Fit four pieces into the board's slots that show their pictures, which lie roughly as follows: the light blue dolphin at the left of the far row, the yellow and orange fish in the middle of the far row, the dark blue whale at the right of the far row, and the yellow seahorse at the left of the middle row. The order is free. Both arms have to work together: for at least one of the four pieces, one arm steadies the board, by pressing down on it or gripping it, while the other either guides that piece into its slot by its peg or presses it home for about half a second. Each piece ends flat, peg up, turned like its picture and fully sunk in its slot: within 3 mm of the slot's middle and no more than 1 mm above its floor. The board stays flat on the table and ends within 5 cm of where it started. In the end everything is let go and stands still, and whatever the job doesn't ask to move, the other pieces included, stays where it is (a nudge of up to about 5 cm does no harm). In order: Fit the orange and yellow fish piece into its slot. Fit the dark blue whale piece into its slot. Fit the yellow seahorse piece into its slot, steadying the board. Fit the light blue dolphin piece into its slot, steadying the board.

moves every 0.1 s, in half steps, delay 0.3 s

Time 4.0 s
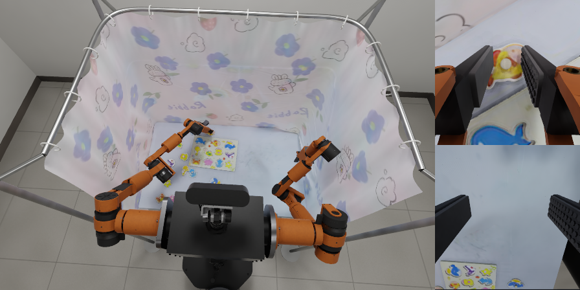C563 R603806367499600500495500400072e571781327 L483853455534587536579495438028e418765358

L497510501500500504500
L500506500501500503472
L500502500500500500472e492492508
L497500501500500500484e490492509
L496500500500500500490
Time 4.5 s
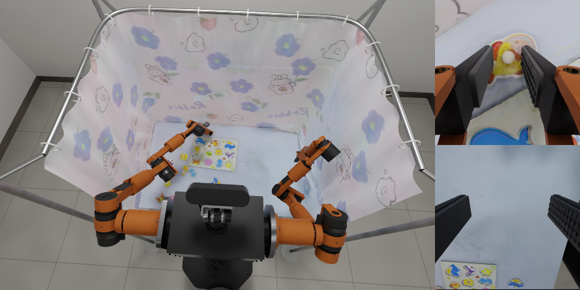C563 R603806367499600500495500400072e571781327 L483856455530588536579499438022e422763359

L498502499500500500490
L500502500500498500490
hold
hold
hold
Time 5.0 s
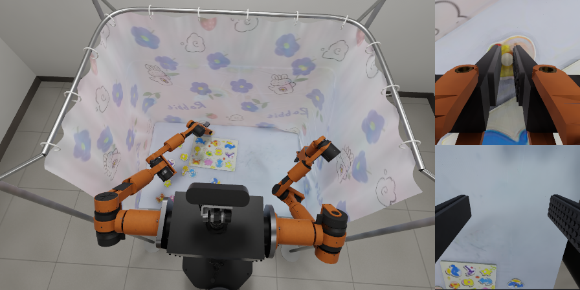C563 R603806367499600500495500400072e571781327 L483856456530588537579499439011e421762360

L500490500
L500482500
L503468493500502500490
L505456485500504500490
L514462463502512501490
L524472441502518501490
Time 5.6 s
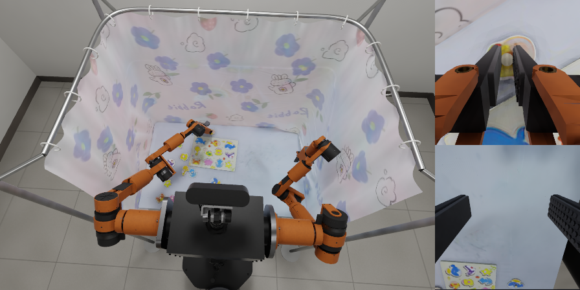C563 R603806367499600500495500400072e571781327 L484853455530588537579499438011e419763359

L527490429503520499490
L528500431503518499490
L525510439503516499490
L521516448502514501490
L513522471499508502490
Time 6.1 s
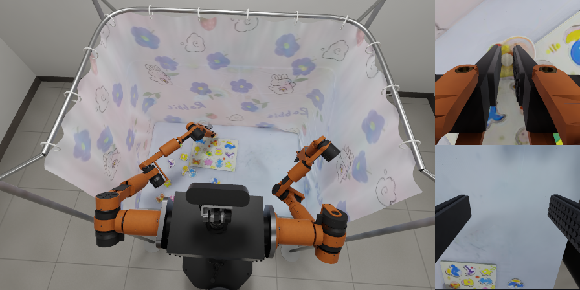C563 R603806367499600500495500400072e571781327 L490846440536587534568500427011e410771354

L507530488497504501490
L505522498
L504514502498502499490
L502504501
hold
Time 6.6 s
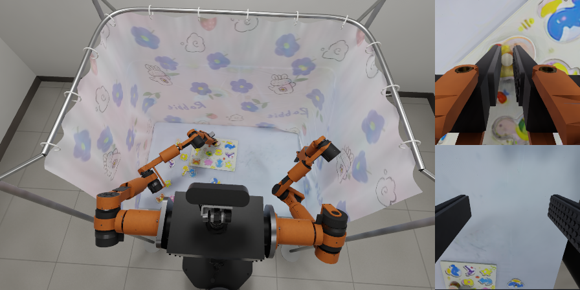C563 R603806367499600500495500400072e571781327 L492851433537588531563501422011e409775350

hold
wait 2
L499506502
L498512504497498501490
L501510503
L501506503
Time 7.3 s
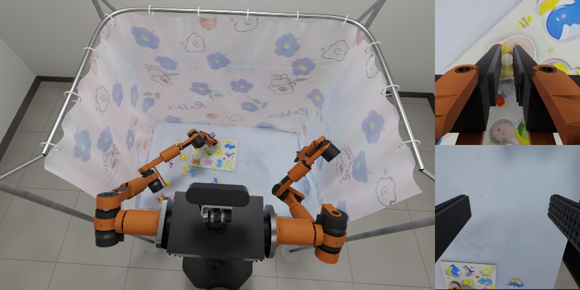C563 R603806367499600500495500400072e571781327 L493852433538588530562500421011e409775351

L501506503
L501506503
L500506500498502499490
L500506500
hold
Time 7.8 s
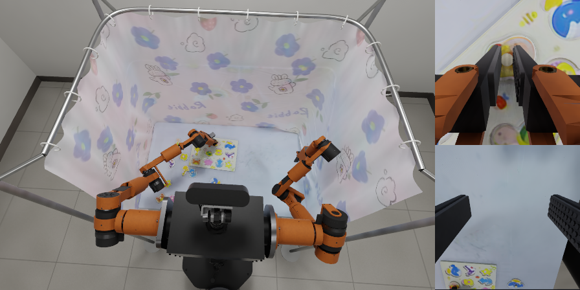C563 R603806367499600500495500400072e571781327 L493855434537588529562500422011e411774351

hold
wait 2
L500502500499500502519
L500502500499500502519
L500496500500500500516
L500494500
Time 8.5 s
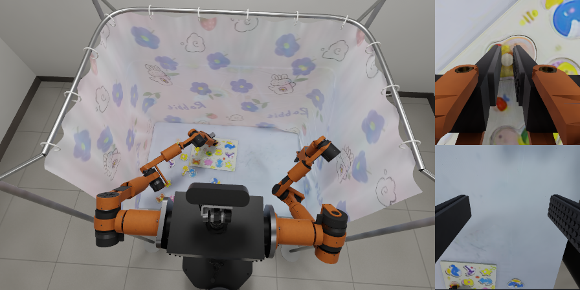C563 R603806367499600500495500400072e571781327 L493856434537588528562499421012e411774352

L499486497500504500500
L500480496500506500500
L499478487500520500500
L500476476501534498500
L497480466502546496500
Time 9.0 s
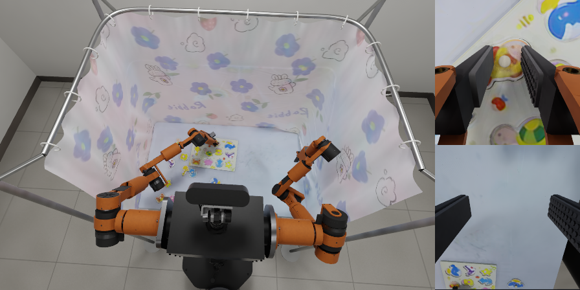C563 R603806367499600500495500400072e571781327 L493853434538588527560499420027e410773352

L498486455502556496500
L497488448500562496500
L498490445500566496500
L499490438500566496500e514478517
L500492436502566496500e526478516
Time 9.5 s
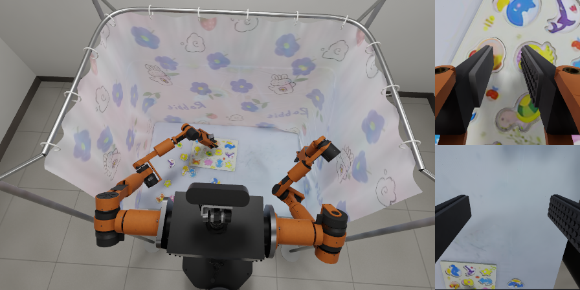C563 R603806367499600500495500400072e571781327 L494848424549587511521500402027e404769356

L499496432500564496500
L498496429500562496500
L499494423502560496500
L499494419502560496500
L496498411499556497500
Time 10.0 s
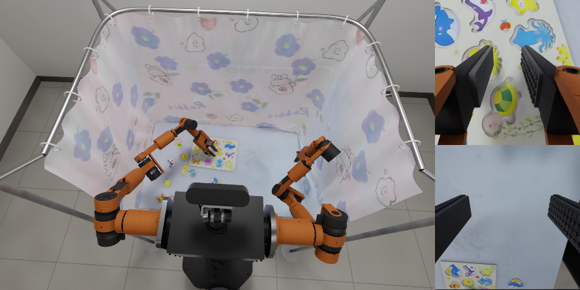C563 R603806367499600500495500400072e571781327 L492847407549585480458503410027e407763361

L496500404501550498500
L497502403501540498500e498542471
L495504406501532498500e494552460
L497508413500520500500
L498508425500510500500
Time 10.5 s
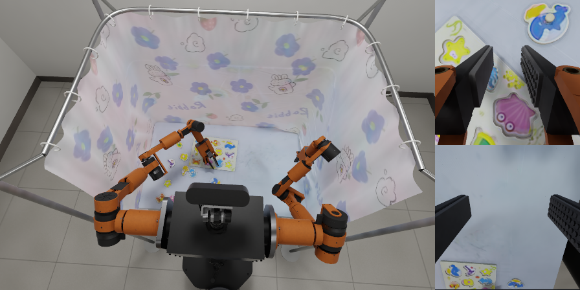C563 R603806367499600500495500400072e571781327 L492845383536584459418507443028e411762361

L496516444499508502500
L496524459498504505500e514532469
L500520480e524524476
L502514495498502504500
L502506501
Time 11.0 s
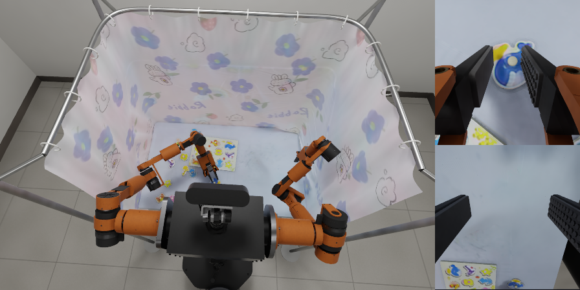C563 R603806367499600500495500400072e571781327 L491849363528584454411505456028e409773353

hold
hold
hold
L501508503501502503500
L501516503500502504500
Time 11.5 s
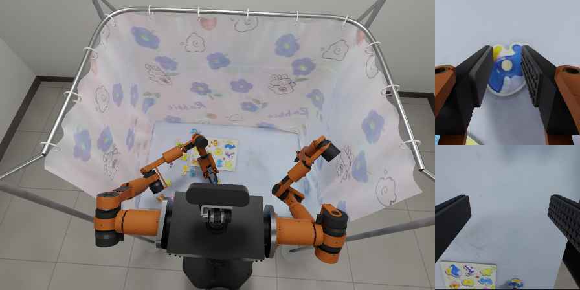C563 R603806367499600500495500400072e571781327 L491851362527584453410504456028e412775350

L501518503500502504500
L501516503500504504500
L502512501
L503510499499500502500e518502493
L501506498499500502472e514504493
L501502498499500502472
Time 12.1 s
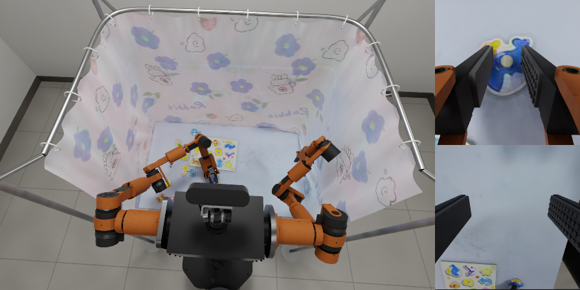C563 R603806367499600500495500400072e571781327 L491855362523585452409501458028e415774351

L500502500500500500484
L500500500500500500489
L499500502500500500489
L500500500500500500489
L500488500
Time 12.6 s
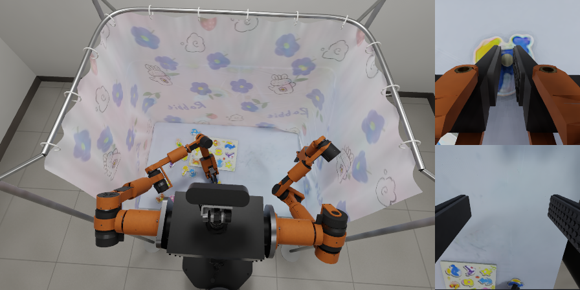C563 R603806367499600500495500400072e571781327 L492856363522585452409500459011e417774351

L501478503
L509468515500488500490
L514462528500476500490
L521470546503464499490
L529478559504452500490
L532486566504444500490
L532490571503442499490
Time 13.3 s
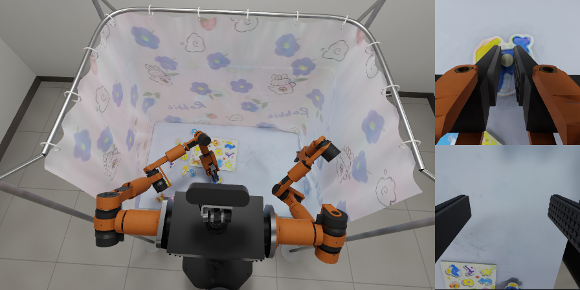C563 R603806367499600500495500400072e571781327 L495848369530585457418500443011e415775350

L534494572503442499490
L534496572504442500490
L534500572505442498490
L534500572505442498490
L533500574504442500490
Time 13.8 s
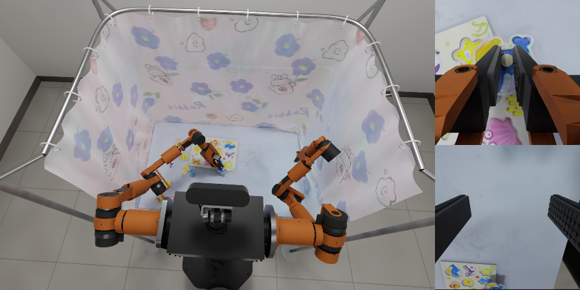C563 R603806367499600500495500400072e571781327 L503845386546586479456502410011e413778347

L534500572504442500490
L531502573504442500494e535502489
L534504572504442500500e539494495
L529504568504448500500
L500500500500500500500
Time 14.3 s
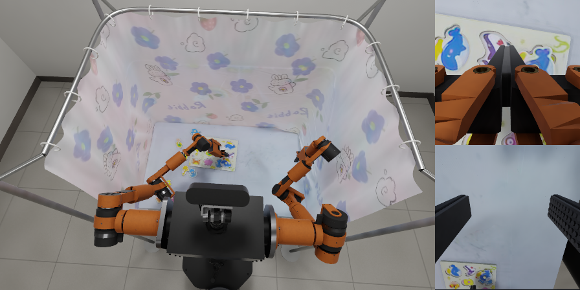C563 R603806367499600500495500400072e571781327 L512845406549586510512505401000e419783340

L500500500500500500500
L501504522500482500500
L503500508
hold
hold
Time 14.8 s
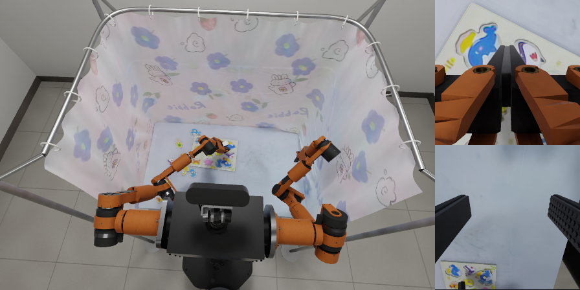C563 R603806367499600500495500400072e571781327 L515846416544586524538507408000e425782339

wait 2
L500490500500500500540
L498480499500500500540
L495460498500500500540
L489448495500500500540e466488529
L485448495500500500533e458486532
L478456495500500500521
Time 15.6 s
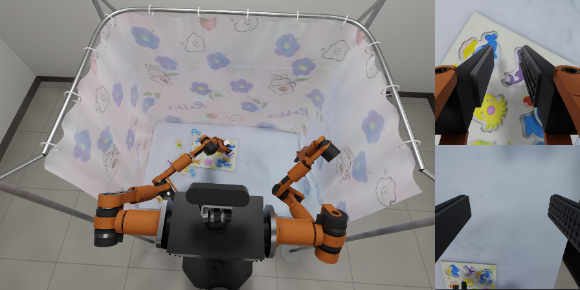C563 R603806367499600500495500400072e571781327 L515843416544586525538507408033e425782339

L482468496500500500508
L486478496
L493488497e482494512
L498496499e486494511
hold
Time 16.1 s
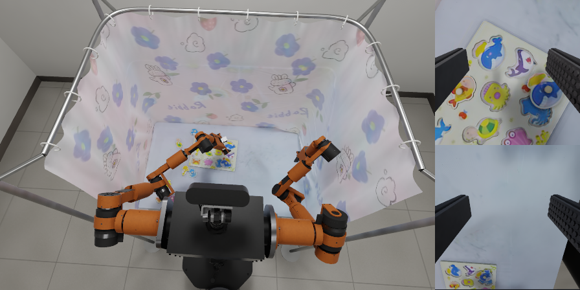C563 R603806367499600500495500400072e571781327 L511831415545586525538507408071e419780343

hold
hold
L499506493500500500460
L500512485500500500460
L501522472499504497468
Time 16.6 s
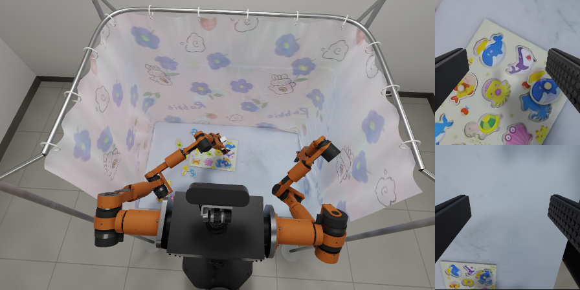C563 R603806367499600500495500400072e571781327 L510830414544586525538507408071e416780344

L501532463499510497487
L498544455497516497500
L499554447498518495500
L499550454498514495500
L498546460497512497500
